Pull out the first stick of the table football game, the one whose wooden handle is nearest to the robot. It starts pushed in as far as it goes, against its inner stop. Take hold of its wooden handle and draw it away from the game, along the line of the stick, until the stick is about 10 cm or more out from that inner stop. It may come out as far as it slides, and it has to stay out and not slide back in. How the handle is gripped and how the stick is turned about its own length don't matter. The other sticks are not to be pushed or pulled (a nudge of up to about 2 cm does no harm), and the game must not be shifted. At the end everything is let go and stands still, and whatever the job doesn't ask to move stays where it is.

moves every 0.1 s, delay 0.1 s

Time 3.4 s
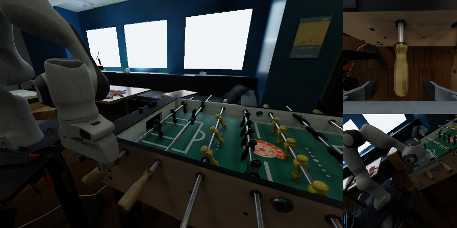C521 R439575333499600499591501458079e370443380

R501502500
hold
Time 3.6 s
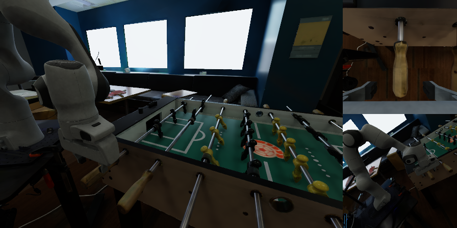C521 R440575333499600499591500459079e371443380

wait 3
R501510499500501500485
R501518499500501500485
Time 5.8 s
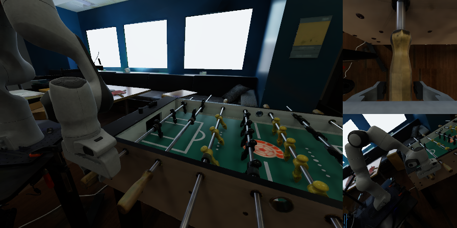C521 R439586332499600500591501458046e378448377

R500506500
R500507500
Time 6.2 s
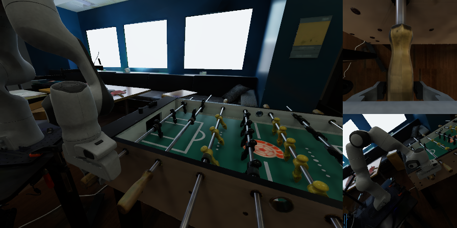C521 R439588332499600499591501458046e379450377

R501499500500500500486
R501499500500500500494
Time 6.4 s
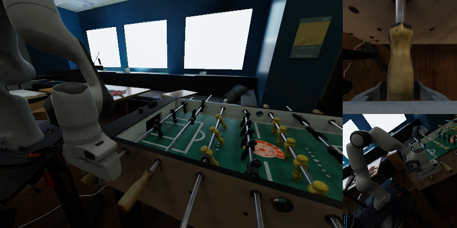C521 R440588332499600499591501458037e380450376

R500500500
hold
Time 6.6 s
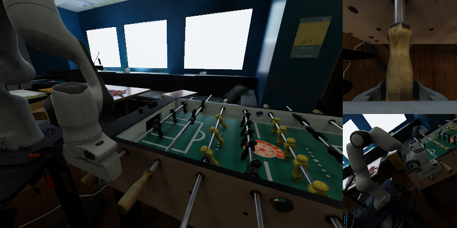C521 R440588332499600499591500458036e380450376

hold
R500500500500500500514
R495500489500500500465
R490500478500500500461
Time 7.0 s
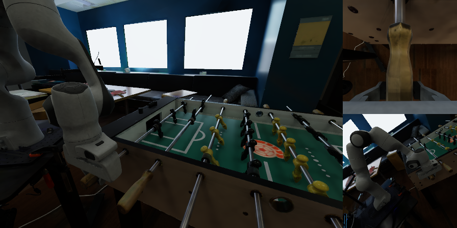C521 R439588332499600499591500458038e380450376

R500500500
R500500500
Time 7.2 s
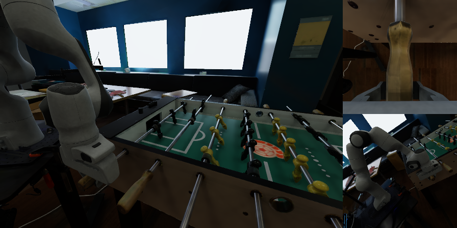C521 R438588329499600499591500458036e379450375

R504500510
R501500501500500500514
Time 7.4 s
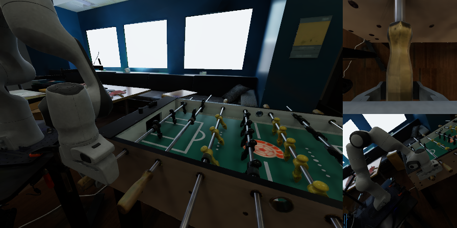C521 R439588330499600499591501458036e379450375

R498500496
hold
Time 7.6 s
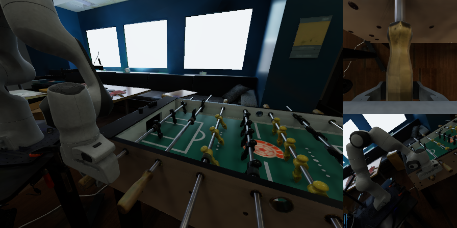C521 R439588330499600499591501458040e379450375

R500500501500500500491
R501500501500500500485
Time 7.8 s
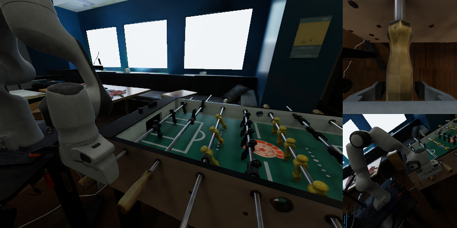C521 R439588330499600499591501458045e379450375

hold
hold
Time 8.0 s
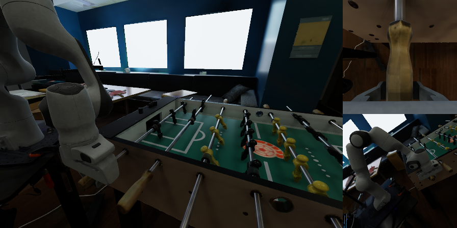C521 R439588330499600499591501458036e379450375

hold
R498500495500500500464
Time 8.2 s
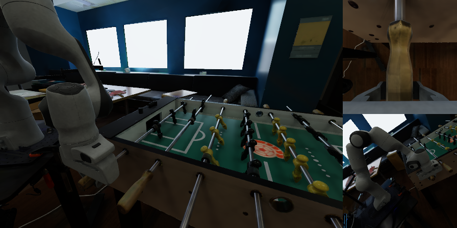C521 R439588330499600499591501458036e379450375

R495500489500500500464
R490500478500500500465
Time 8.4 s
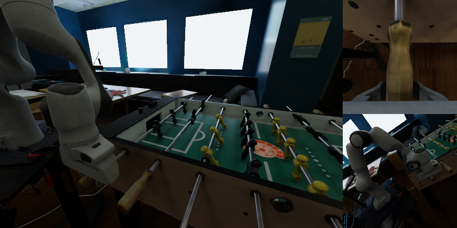C521 R438588329499600499591501458036e379450375

R487500471
R485500467
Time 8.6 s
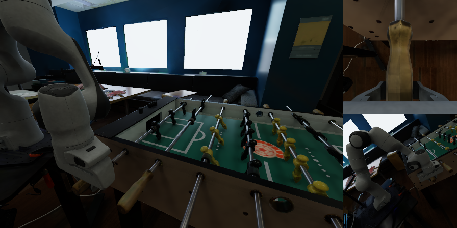C521 R436588325499600499591501458036e379450373

R485500466
R490500478
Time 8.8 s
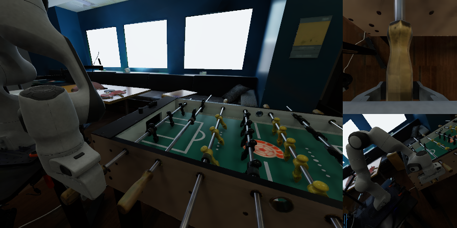C521 R433588318499600499591501458036e378451370

R491500480
R492500482
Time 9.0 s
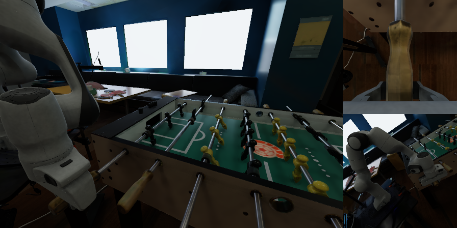C521 R431588313499600499591501458036e378451367

R490500478
R493500484
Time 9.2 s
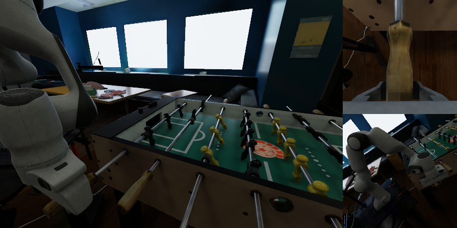C521 R429588310499600499591501458036e377451366

R495500489
R496500492
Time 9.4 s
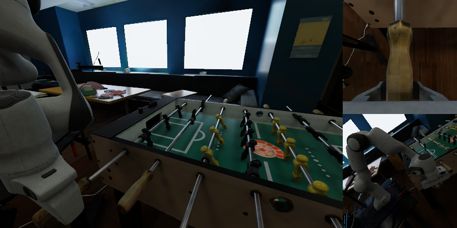C521 R428588307499600499591501458036e377452364

R495500489
R495500488
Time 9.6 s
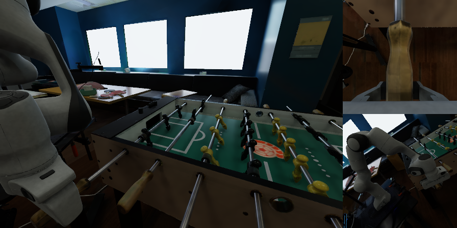C521 R427588305499600499591501458036e377452364

R496500491
R497500492
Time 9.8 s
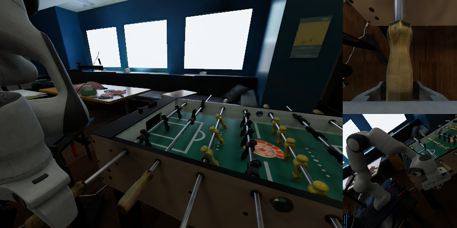C521 R426588303499600499591501458036e377452363

R496500492
R496500491
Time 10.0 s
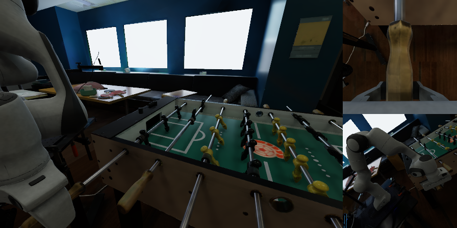C521 R426588302499600499591501458036e376452362

R497500493
R498500496
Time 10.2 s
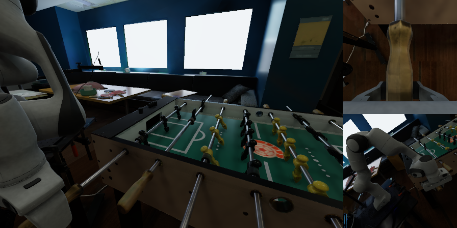C521 R425588301499600499591501458036e376452362

hold
hold
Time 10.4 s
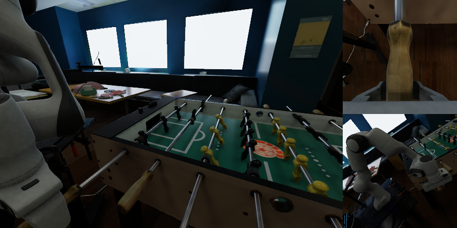C521 R425588301499600499591501458036e376453361

hold
R500500499500500500540
R500500499500500500540
R500500499500500500540
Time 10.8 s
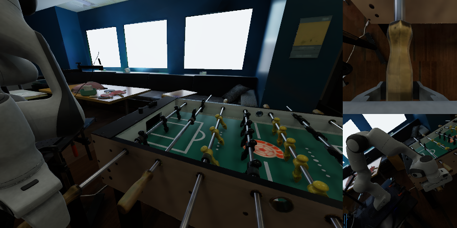C521 R425588300499600499591501458047e376453361

R500500500500500500521
hold
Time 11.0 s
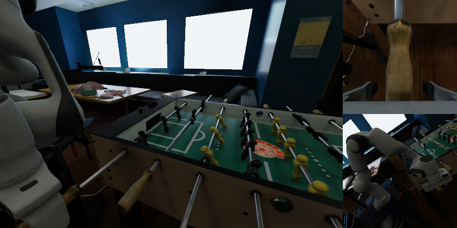C521 R425588300499600499591501458077e376453361

hold
hold
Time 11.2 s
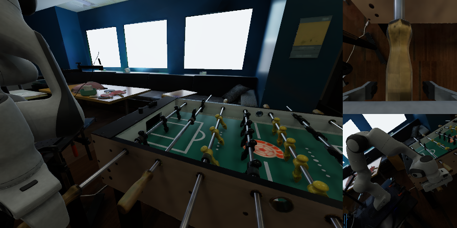C521 R425588300499600499591501458078e376453361

hold
R500486501
R500472501
R499454501
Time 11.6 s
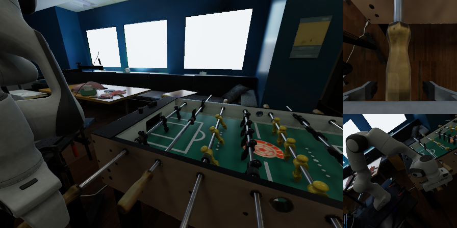C521 R425586300499600499591500459078e375451362

R498448501
R497454501
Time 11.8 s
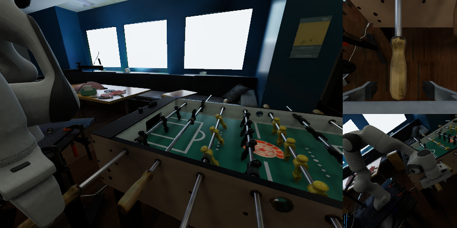C521 R426575300500600499591500459078e369446365

R498463502
R498483502
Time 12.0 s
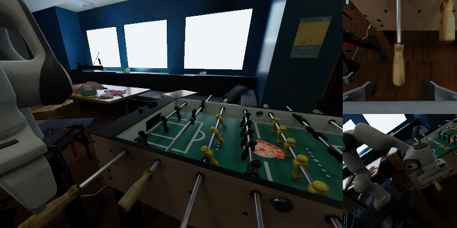C521 R425566300500600499591500458078e364442368

R499496501
R499503500
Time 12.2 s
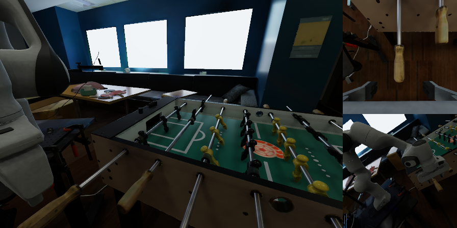C521 R425563300499600500591500458078e362440369

R500502500
hold
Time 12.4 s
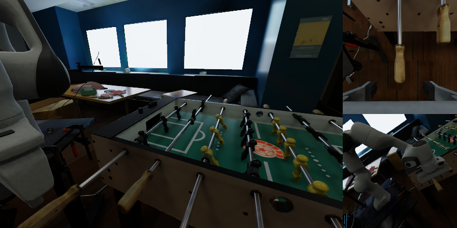C521 R425563300499600499591501458078e362440369

hold
hold
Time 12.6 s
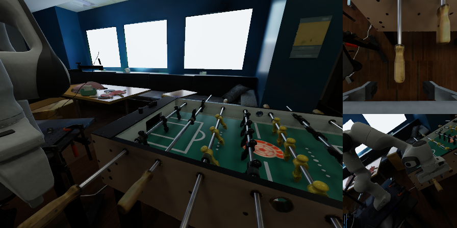C521 R425563300499600499591501458078e362440369

hold
hold
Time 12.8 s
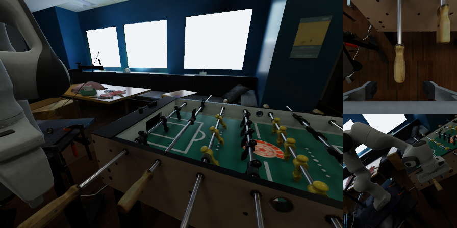C521 R425563300499600499591501458078e362440369

hold
hold
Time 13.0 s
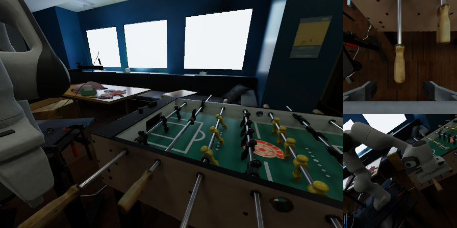C521 R425563300499600499591501458078e362440369

hold
hold
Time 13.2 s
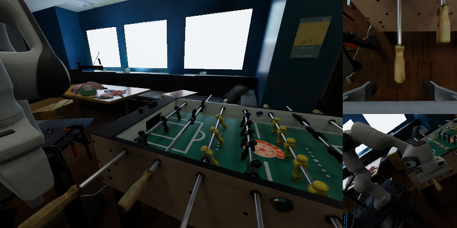C521 R425563300499600499591501458078e362440369

hold
hold
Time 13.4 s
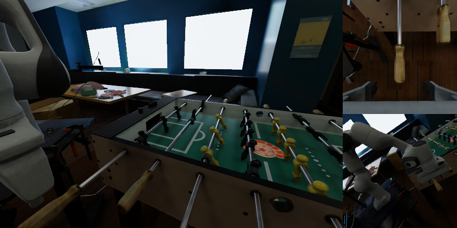C521 R425563300499600499591501458078e362440369

hold
hold
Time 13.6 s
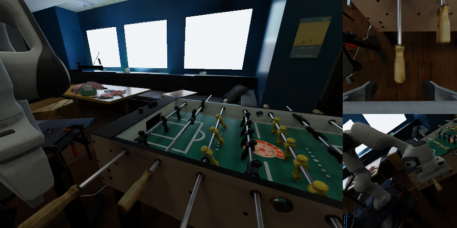C521 R425563300499600499591501458078e362440369

done
